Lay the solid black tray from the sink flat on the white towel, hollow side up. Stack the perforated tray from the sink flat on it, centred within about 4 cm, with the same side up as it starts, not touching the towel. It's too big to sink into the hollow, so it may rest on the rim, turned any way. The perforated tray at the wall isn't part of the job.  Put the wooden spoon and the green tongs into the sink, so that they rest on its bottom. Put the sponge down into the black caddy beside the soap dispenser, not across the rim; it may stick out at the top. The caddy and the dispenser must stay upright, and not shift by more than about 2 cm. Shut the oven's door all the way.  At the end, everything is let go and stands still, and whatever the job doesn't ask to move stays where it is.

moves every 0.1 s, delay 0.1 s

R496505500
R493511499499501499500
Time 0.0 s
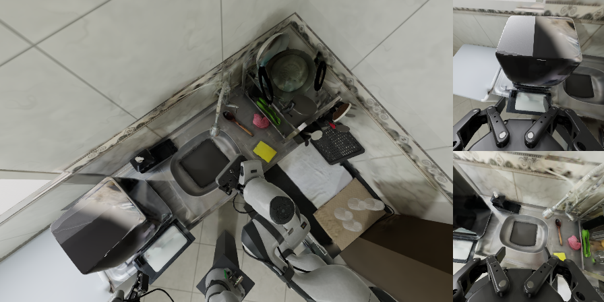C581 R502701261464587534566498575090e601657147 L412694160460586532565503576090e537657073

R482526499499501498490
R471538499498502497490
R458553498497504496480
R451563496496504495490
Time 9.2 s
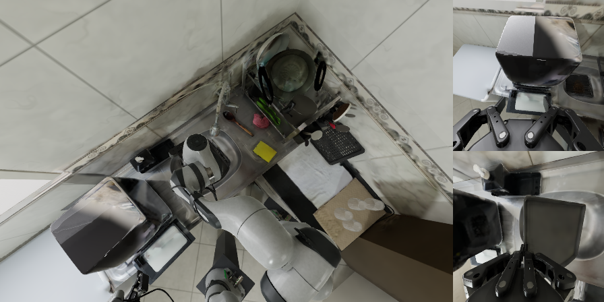C581 R456742261477595480575531559006e545630195 L412695160460586532565503576090e537657073

R503484491500497503495
R503484492500497503495
R502483492500497503495
R503484494501497503495
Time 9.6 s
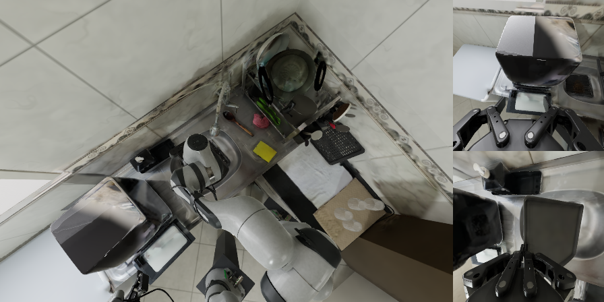C581 R456742260477595478574532559006e545629194 L412695160460586532565503576090e537657073

R503486497502498502495
R504490499
R503495500
hold
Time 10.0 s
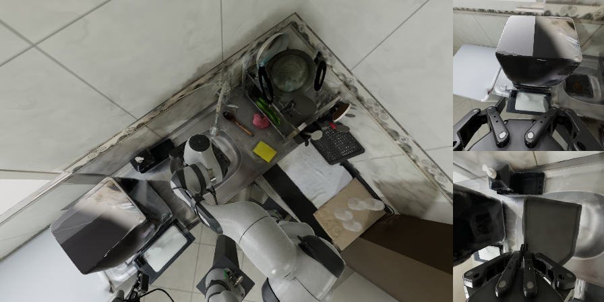C581 R456738259475595479572533561006e545629190 L412695160460586532565503576090e537657073

R500502501
R498503501
R497502501
R496502501
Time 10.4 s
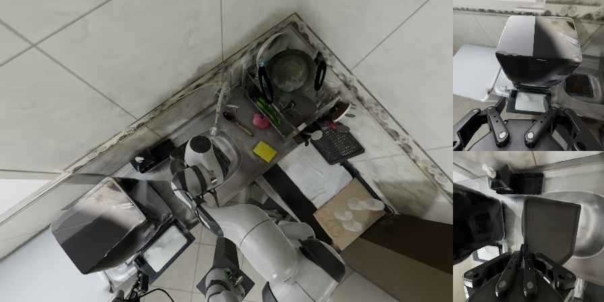C581 R457738259475595480573532561006e546629188 L412695160460586532565503576090e537657073

R496501501
R496501501
R496501501
R496501501
R496501501
R497501502
R497501502
R497500503
R497500503
R497499503
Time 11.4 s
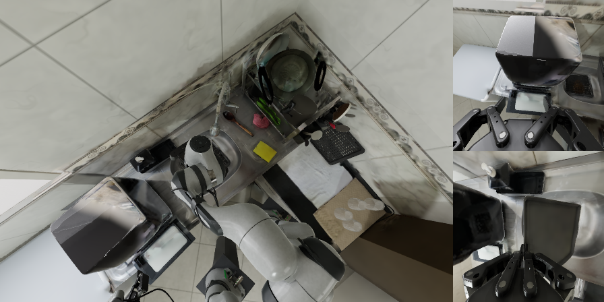C581 R457739259475595479573533561006e545629189 L412695160460586532565503576090e537657073

R499499502
hold
hold
hold
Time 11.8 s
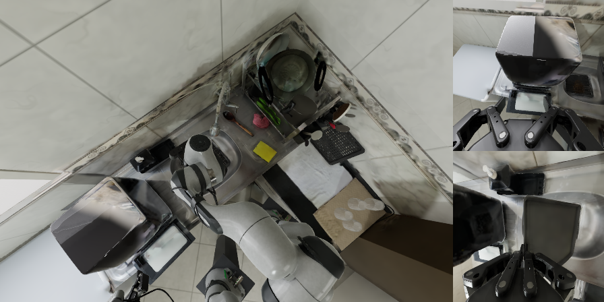C581 R456738259475594479572533561006e545629190 L412695160460586532565503576090e537657073

hold
R507499499
R513497499500501499495
R531492497500504499495
R548487495500506499495
R569482491500508499495
R584479487501510499495
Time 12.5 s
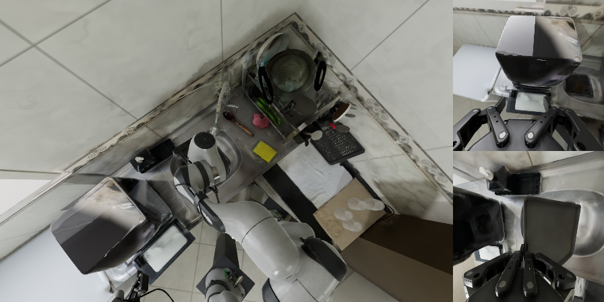C581 R462737261474594478574534557006e547629187 L412695160460586532565503576090e537657073

R592479483502511498495
R594482481503511499495
R592487480503510499495
R591492480503510499495
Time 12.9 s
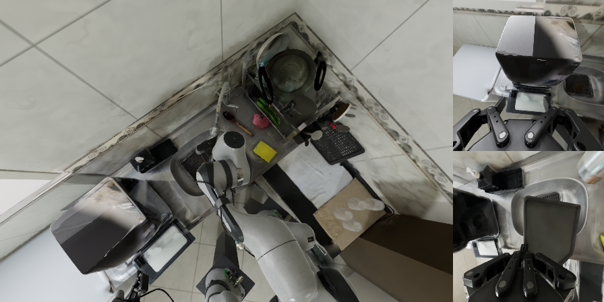C581 R485732261473594480580534549006e551631172 L412695160460586532565503576090e537657073

R591497482503509498495
R592500483503509497495
R591502483503508498495
R590503483502507498495
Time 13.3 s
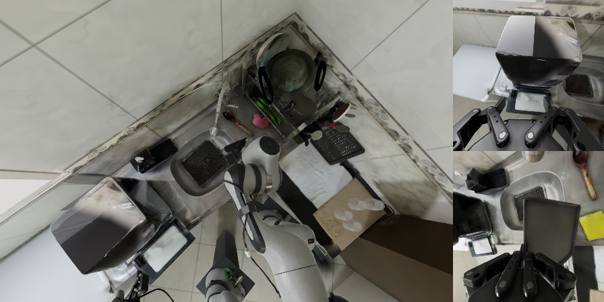C581 R511731260471594484585533541006e554635158 L412695160460586532565503576090e537657073

R588505481502505498495
R586506480501504498495
R583508479
R581509479
